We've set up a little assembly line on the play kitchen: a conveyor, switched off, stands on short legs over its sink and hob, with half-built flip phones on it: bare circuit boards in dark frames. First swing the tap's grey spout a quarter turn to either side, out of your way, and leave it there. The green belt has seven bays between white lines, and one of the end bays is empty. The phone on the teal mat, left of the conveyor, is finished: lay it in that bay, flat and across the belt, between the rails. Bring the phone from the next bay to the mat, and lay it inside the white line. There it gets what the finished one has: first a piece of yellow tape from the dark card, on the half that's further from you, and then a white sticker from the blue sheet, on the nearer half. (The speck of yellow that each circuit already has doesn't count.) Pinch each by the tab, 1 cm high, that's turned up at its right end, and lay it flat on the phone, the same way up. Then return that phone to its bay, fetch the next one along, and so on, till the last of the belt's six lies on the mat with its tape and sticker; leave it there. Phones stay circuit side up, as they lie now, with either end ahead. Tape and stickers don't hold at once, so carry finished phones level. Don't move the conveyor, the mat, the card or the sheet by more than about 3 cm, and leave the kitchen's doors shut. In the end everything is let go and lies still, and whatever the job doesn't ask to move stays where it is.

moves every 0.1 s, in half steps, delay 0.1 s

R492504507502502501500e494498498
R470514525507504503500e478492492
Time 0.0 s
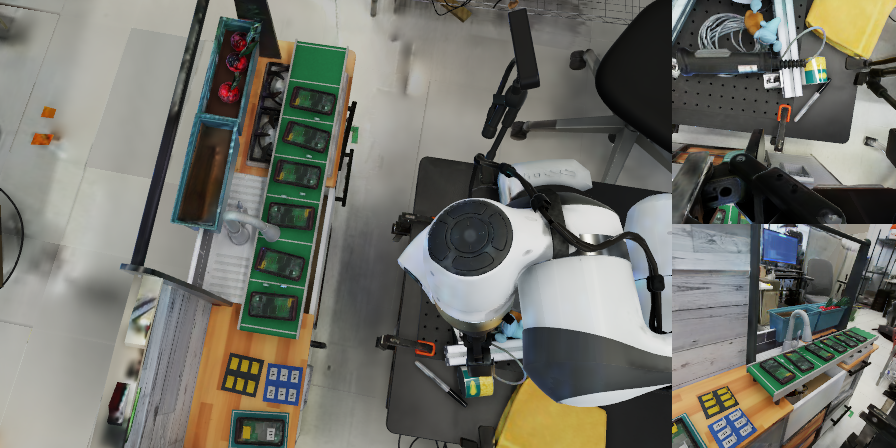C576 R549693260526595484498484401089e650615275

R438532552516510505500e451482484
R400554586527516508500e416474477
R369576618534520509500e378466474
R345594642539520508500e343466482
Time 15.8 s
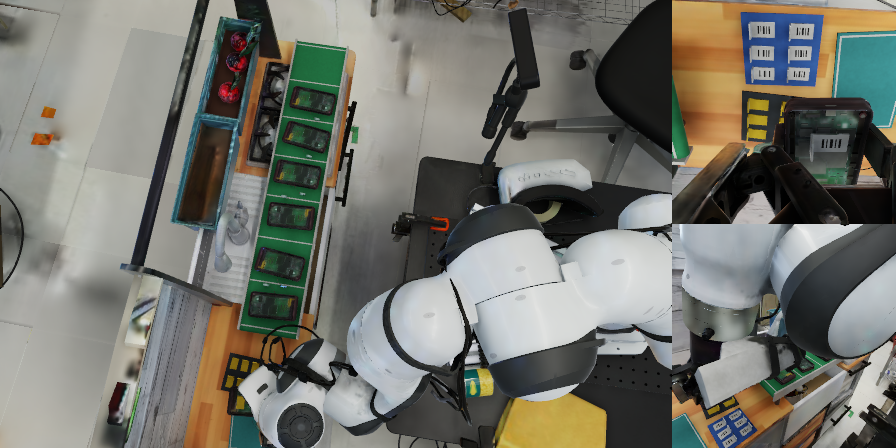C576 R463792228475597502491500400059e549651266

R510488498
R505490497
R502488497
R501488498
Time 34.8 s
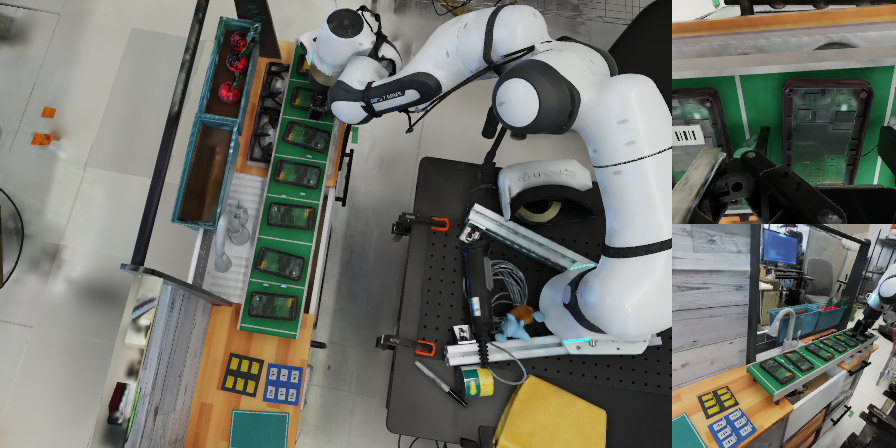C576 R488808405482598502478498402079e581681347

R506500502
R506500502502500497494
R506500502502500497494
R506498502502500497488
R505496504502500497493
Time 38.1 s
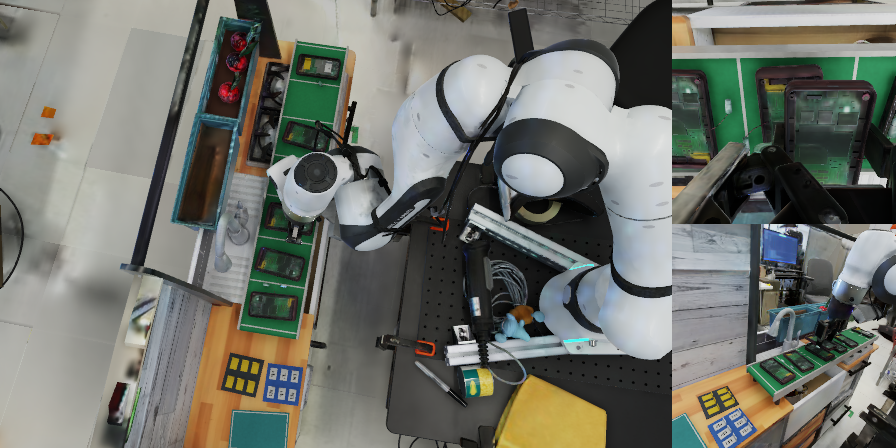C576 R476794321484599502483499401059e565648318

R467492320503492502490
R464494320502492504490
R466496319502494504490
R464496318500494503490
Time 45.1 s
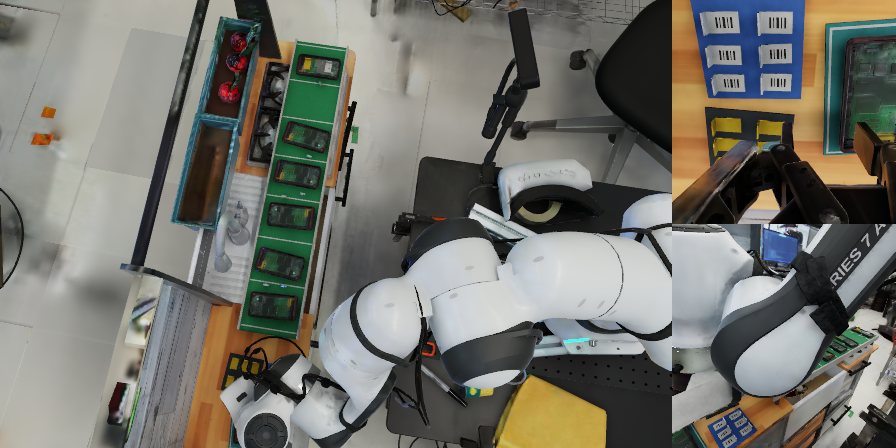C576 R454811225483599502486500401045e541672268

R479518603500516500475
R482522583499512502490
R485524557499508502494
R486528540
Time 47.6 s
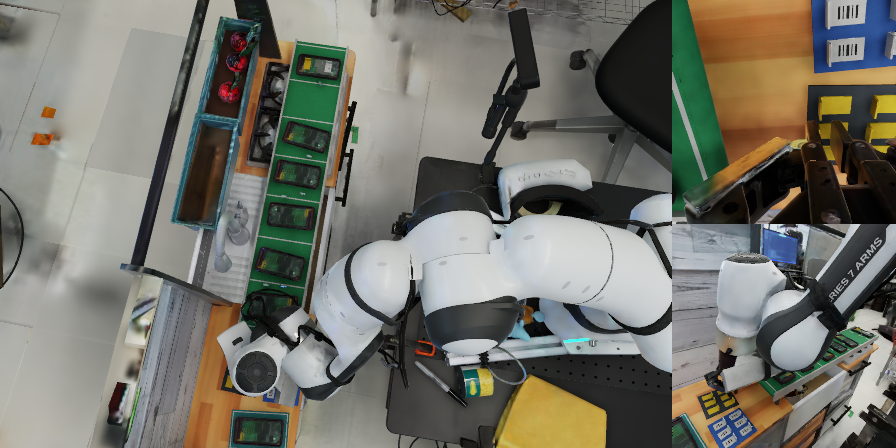C576 R450816248483598504477500403015e540675277

R504496501
R504498501
R504498501
R504498501
R504498501
R504498501
R506502499
R508506499
R514516498500498497500
R518524497
R515526497
R512528497
R505522497
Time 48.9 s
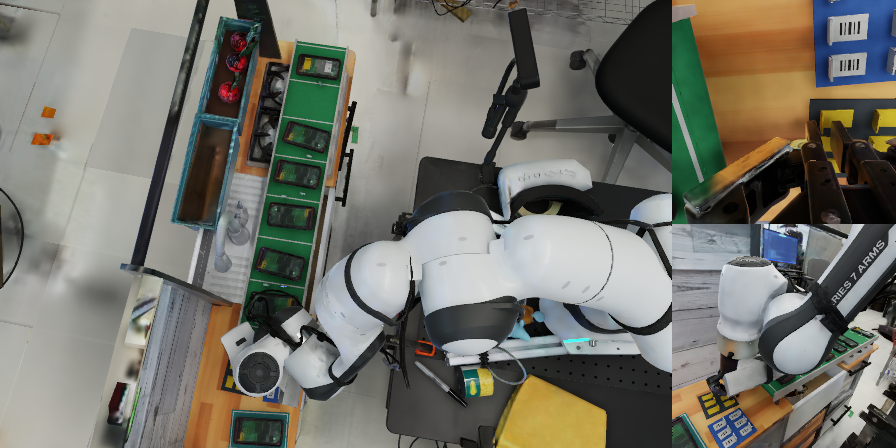C576 R452818248484599504478500403015e540676277

R500518497
R498514496
R495512496
R495512496
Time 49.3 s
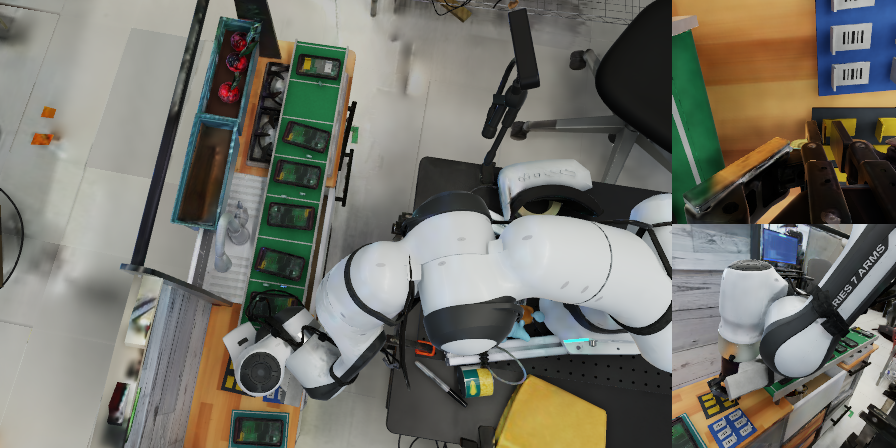C576 R453819248485599504478500403015e539676277

R495510496
R495510496499498504492
R493508497499498504492
R494504498500498503486
R494502501500500503493
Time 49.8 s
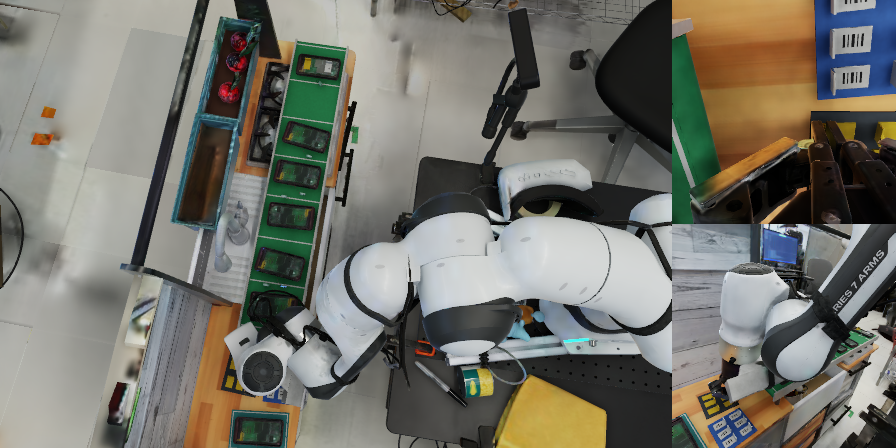C576 R453820247484599503478500402007e539677277

R493498499502500501494
R493498502
R496492502
R502488501
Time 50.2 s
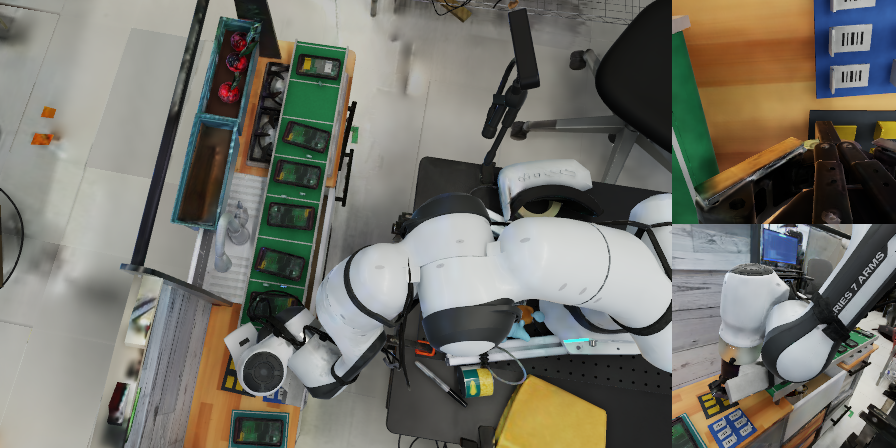C576 R453820247484599503479500402001e539677277

R507474501
R514460498
R515448481500498500500
R520438462501494498500
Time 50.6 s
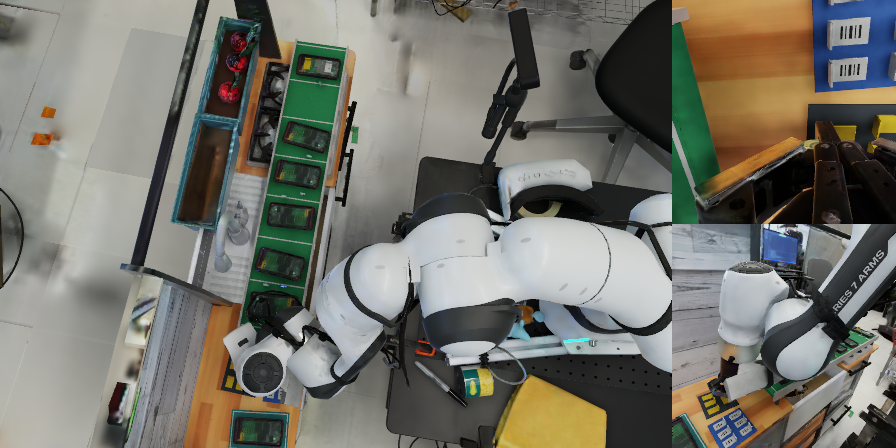C576 R452819247483598503479500402001e539676277

R518444427500490497500
R516454400501488496500
R510466382502486494500
R502476373502484494500
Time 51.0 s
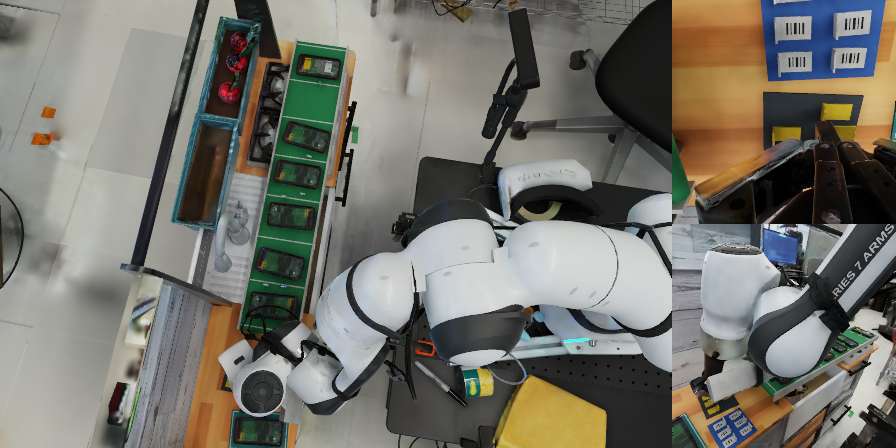C576 R451813236481598501484498401001e540673273

R492486386504486495500
R486498396502488494500
R488516429501492496500
R491528454499494494500
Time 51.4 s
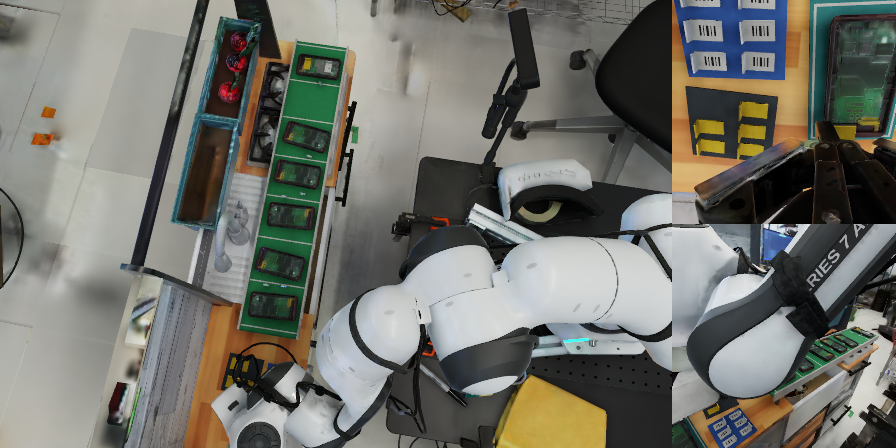C576 R450810218480598502491500400001e540675265

R496536479498496493500
R498534493498498493500
R498526499498498493500
R500516500498498493500
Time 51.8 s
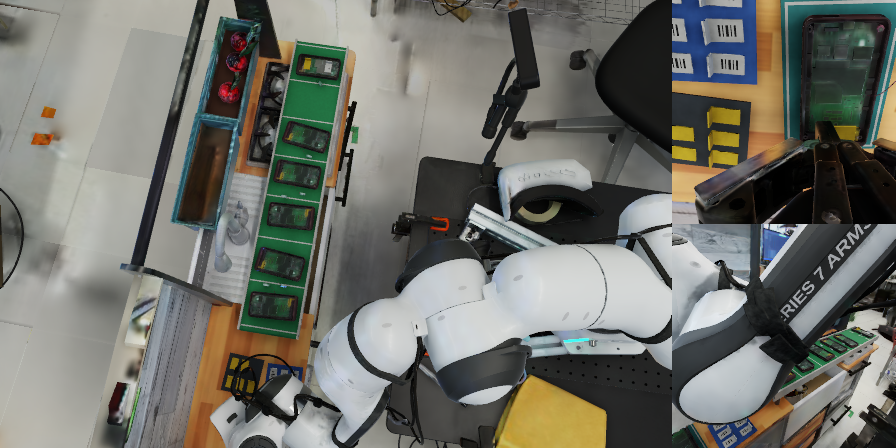C576 R449815214480598502492500400001e540680262

R501506498499498494500
R502502497499498494500
R502498497499496494500
R505498497499496494500
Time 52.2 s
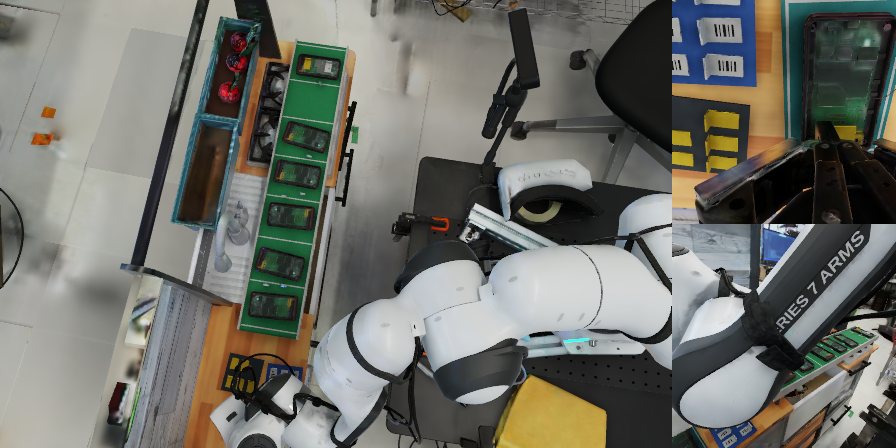C576 R448816214480598502492500400001e540683262

R505498497499496494500
R505500497499498494500
R505500497498498493500
R505500497498500493500
hold
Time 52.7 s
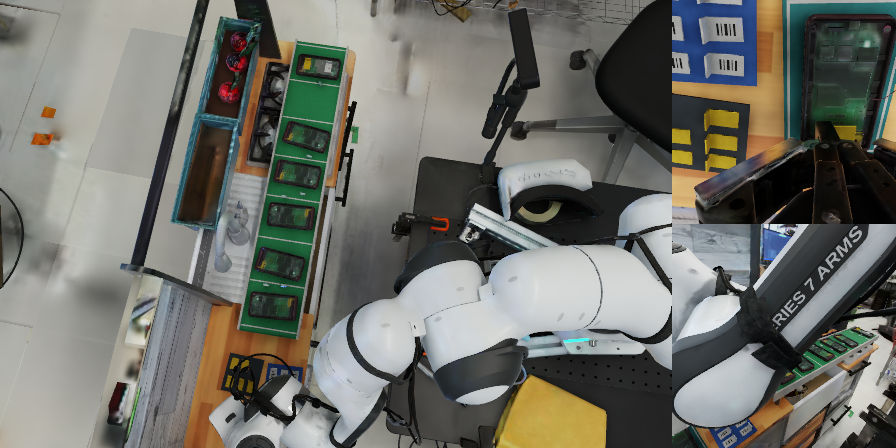C576 R449816213482598502494501400001e540683262

hold
hold
hold
hold
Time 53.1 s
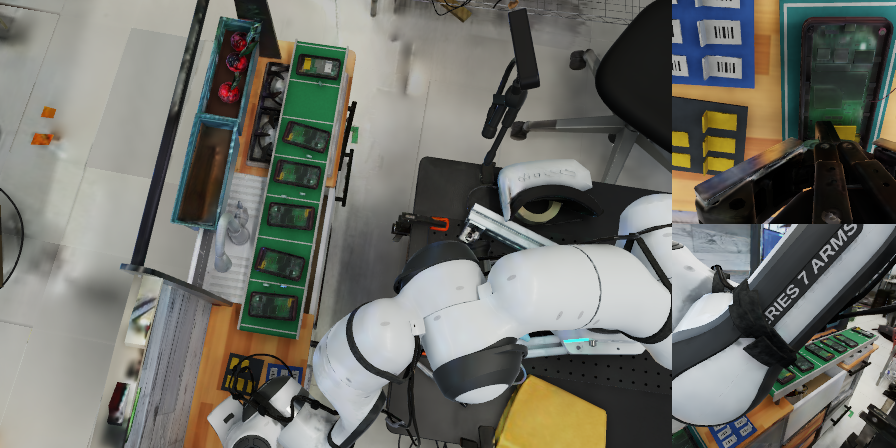C576 R449816213483599501493500400001e540683262

hold
hold
hold
hold
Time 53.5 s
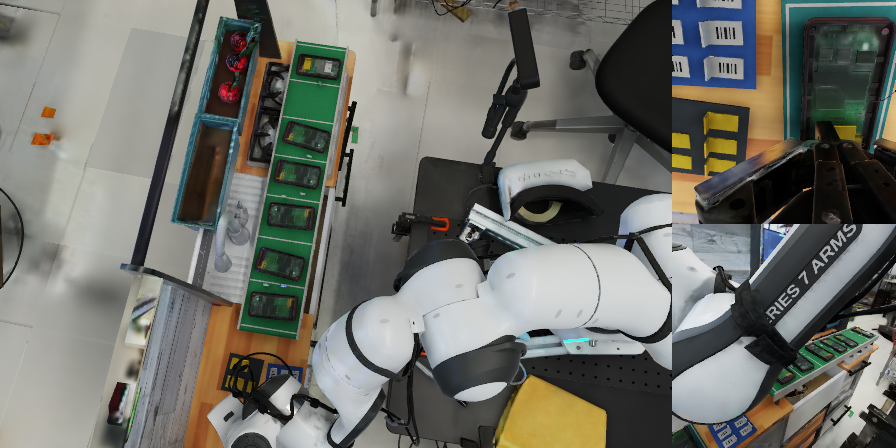C576 R449816213484599501493500400001e539683263

hold
hold
R500498500502500501515
R500498500502500501515
R500498500502500501513
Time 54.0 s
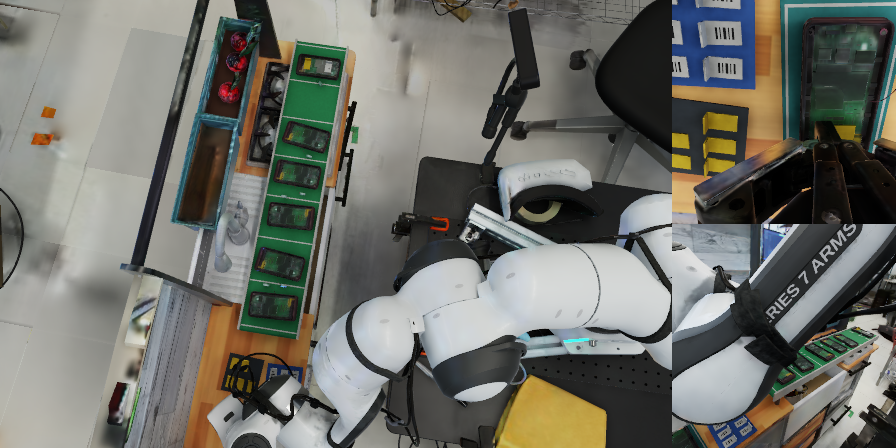C576 R449816213484599501493500400008e539683263

hold
R500494500
R500492500
R502482501
R500472503
R513464518
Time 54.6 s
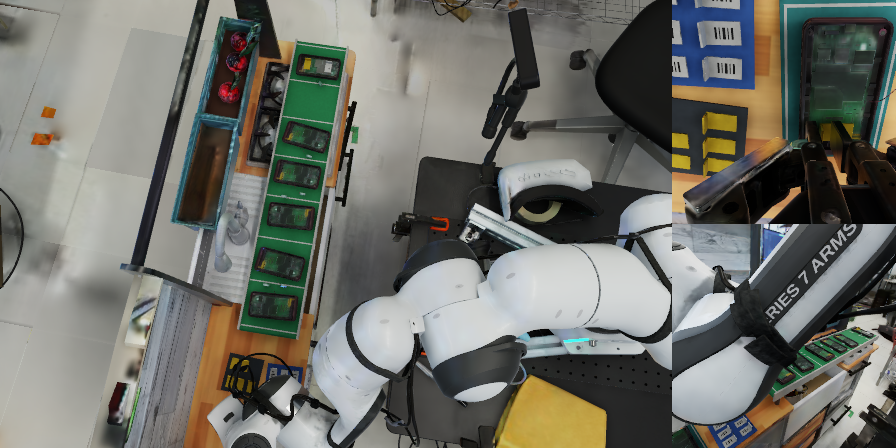C576 R449816213484599501493500400015e539683263

R529460534500502500500
R559468567500506500500
R582476596500508500500
R601484620500510500500
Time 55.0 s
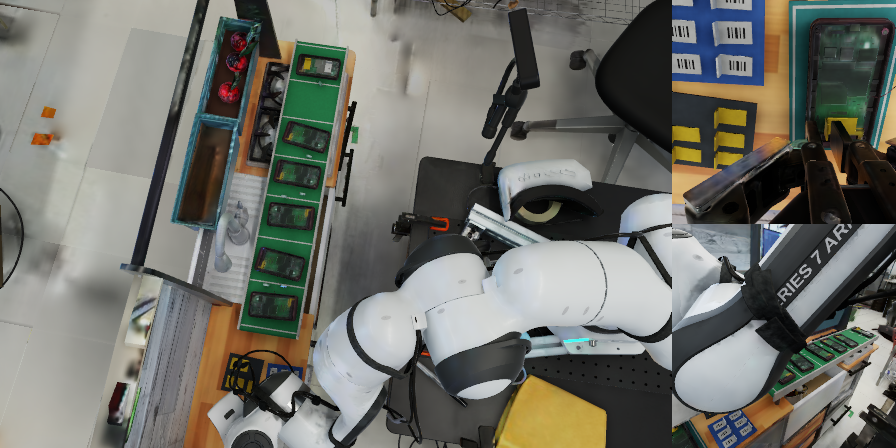C576 R451813216483599501493500400015e540678265

R612488628502510501500
R608492617502510501500
R601496601500508500500
R584498575
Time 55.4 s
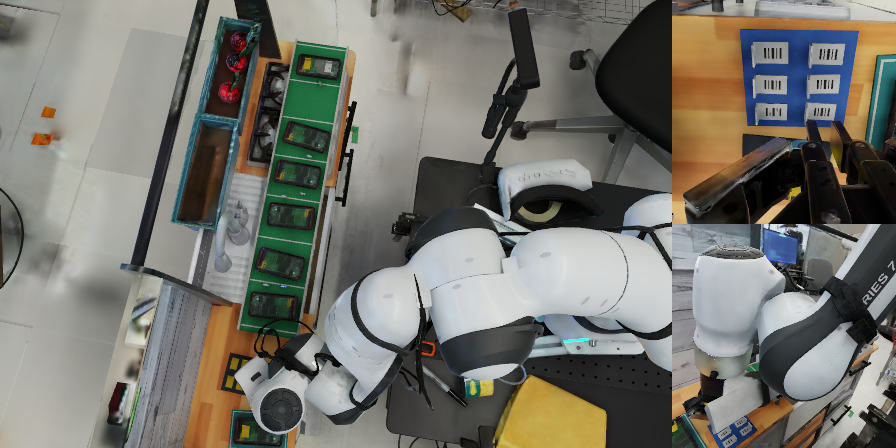C576 R462815233483599502489500401015e541669270

R567500557
R550496537
R537494527
R526488518
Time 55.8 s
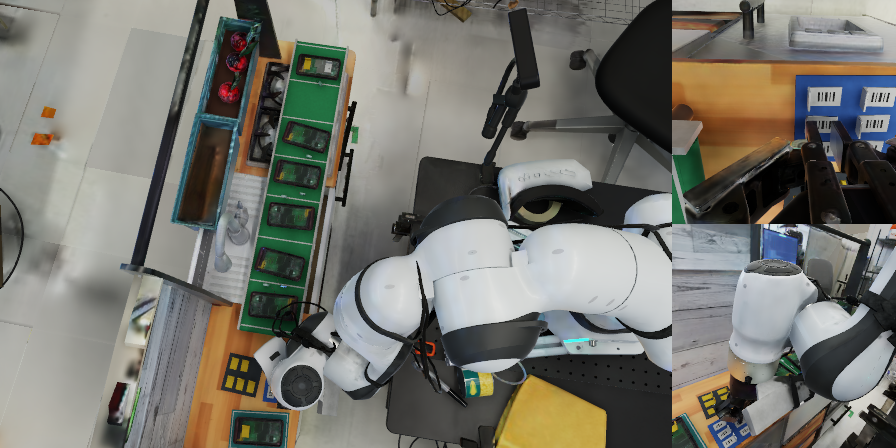C576 R470818241484599502487500401015e542666273

R520484513
R518482509
R518482509
R518482509
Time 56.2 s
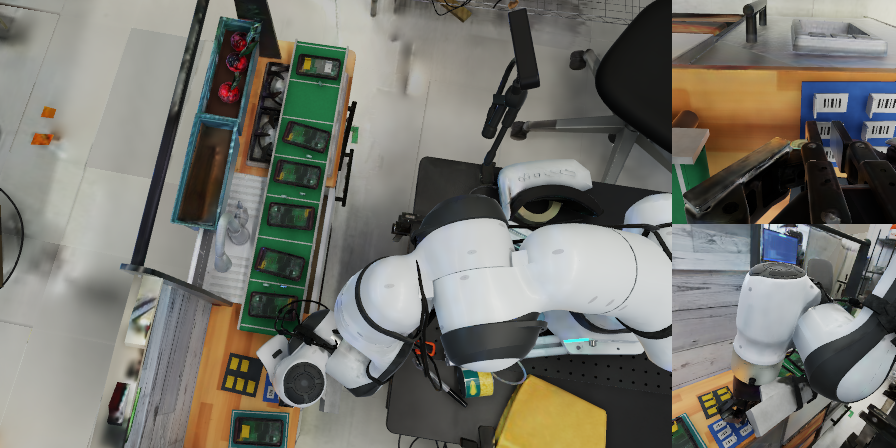C576 R471818242484599502487500401015e542666273

R517484511
R512488507
R507492503
hold
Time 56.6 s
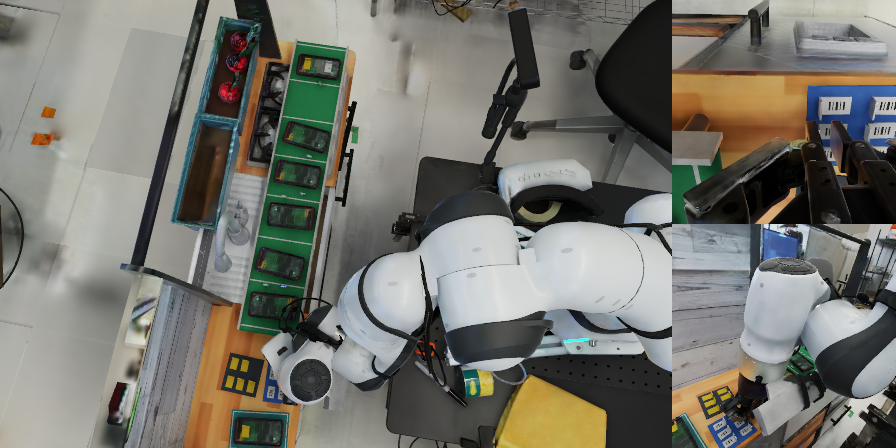C576 R473816243483599502487500401015e543663273

hold
R497504498
R496506499
R496506499
R496506499
R496506499
R496506499
R496506499
R496506499
R496506499
R496506499
R496504499
R494504498
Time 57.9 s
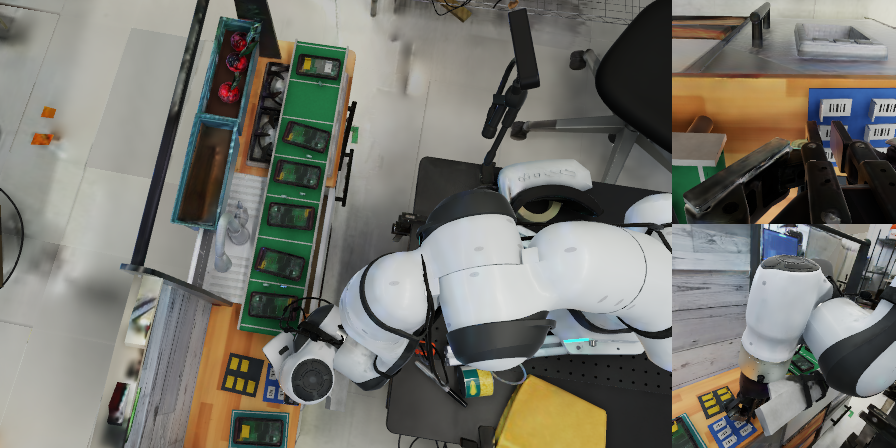C576 R473815243484599502487500401015e543662273

R496502499
hold
hold
hold
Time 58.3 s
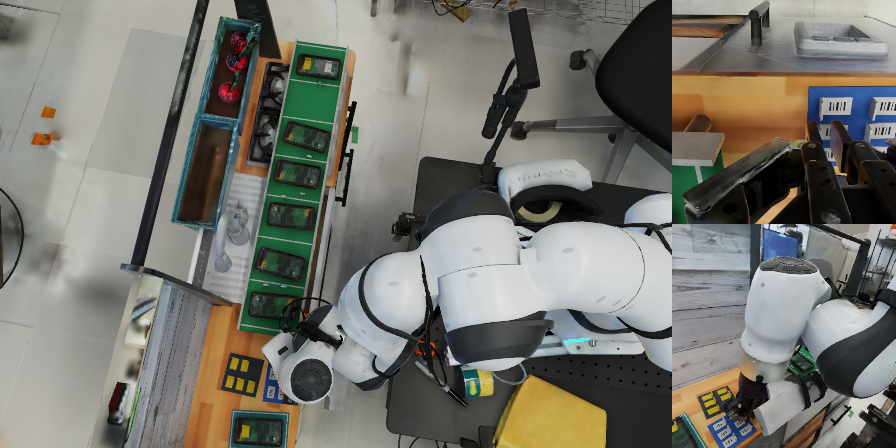C576 R473816243483599502486500401015e543663273

hold
R504504498
R507508498
R512518497
R515526497
R515526497
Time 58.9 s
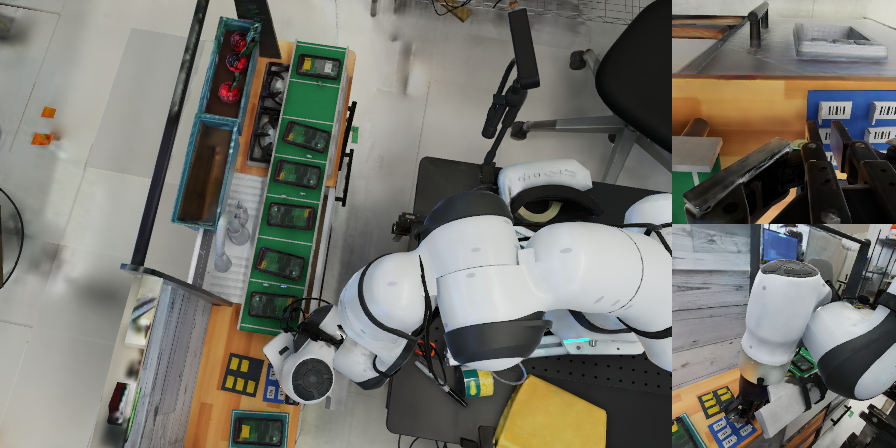C576 R474817243483599501487499401015e543664273

R512524497
R505514497
R500506497
hold
